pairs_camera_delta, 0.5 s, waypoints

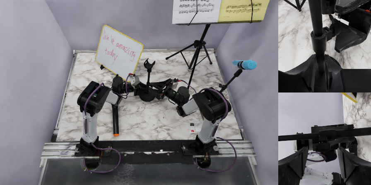R 80 -33 948, -76 -56 34, -5 56 82, 57. L 48 -31 1001, 98 -19 11, 22 85 -48, 16. Camera 949, -1 -50 -87

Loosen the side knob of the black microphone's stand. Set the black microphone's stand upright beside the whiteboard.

R: position x=+3 y=-9 z=+4 rotation rx=+0.2 ry=+0.2 rz=+0.0 grip=+1 | L: position x=-3 y=+24 z=+18 rotation rx=-6.7 ry=-2.1 rz=+2.1 grip=-16
